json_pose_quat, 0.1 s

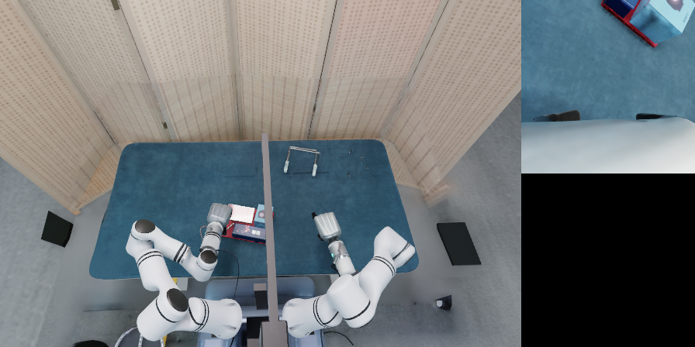R 348 -248 126, 23 35 -91, 90 27 33, 64, tips -20 85 125, -36 141 138, -34 87 88, -48 86 75, -63 84 62. L 354 122 158, -13 -26 -96, 97 -23 -7, 67, tips 11 90 125, 29 147 139, 35 91 91, 42 91 65, 60 93 55. Camera -105 12 1300, 52 -3 -85, -3 -100 1
{"right": {"position": [0.348, -0.248, 0.126], "rotation": [0.008, -0.564, -0.797, -0.215], "gripper": 0.064, "thumb": [-0.020, 0.085, 0.125], "index": [-0.036, 0.141, 0.138], "middle": [-0.034, 0.087, 0.088], "ring": [-0.048, 0.086, 0.075], "little": [-0.063, 0.084, 0.062]}, "left": {"position": [0.354, 0.122, 0.158], "rotation": [0.063, 0.772, 0.619, -0.133], "gripper": 0.067, "thumb": [0.011, 0.090, 0.125], "index": [0.029, 0.147, 0.139], "middle": [0.035, 0.091, 0.091], "ring": [0.042, 0.091, 0.065], "little": [0.060, 0.093, 0.055]}}

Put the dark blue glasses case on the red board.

{"done": true}
